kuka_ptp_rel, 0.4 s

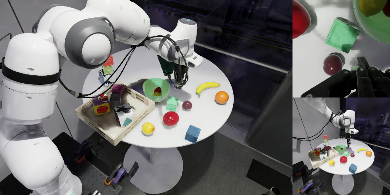R joints -6 27 -5 -100 4 129 33, 658 -124 126, 3 1 -100, 72 70 3, 0. Camera -33 -419 773, 58 41 -70, 58 -81 0

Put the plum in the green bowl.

PTP_REL {A1 -0.83, A2 1.68, A3 -0.67, A4 1.23, A5 0.43, A6 0.05, A7 -0.41}
GRIP(40.4)
